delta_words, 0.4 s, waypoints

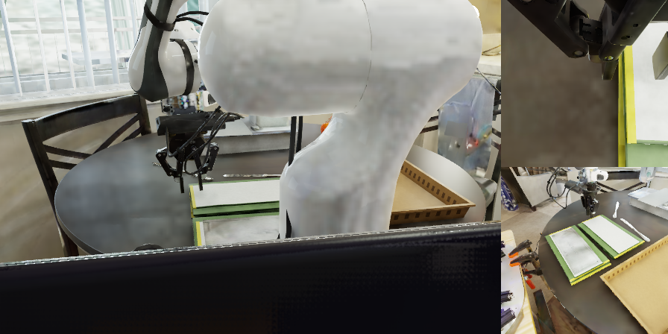R -132 389 948, 6 100 -1, 98 -5 21, 36. Camera 433, 0 34 94, 100 0 0

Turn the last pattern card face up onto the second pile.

R right 19 up 51 away 51 tipaway 6 ccw 17 tipright 22 open 1
